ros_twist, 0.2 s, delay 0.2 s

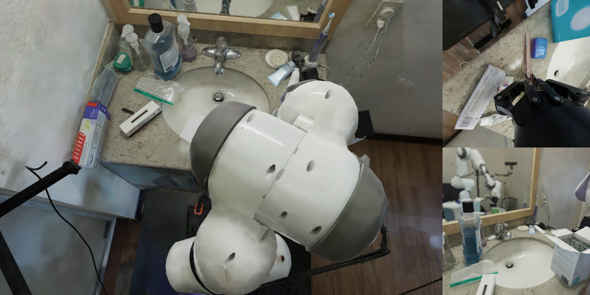R 373 -172 29, 14 33 -93, 53 77 35, 13. Camera 43 26 909, 33 1 -94, 8 -100 1

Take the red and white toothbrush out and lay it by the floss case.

twist: {linear: {x: 0.001, y: 0.002, z: 0.000}, angular: {x: 0.00, y: 0.00, z: 0.00}}
gripper: {position: 0.003}
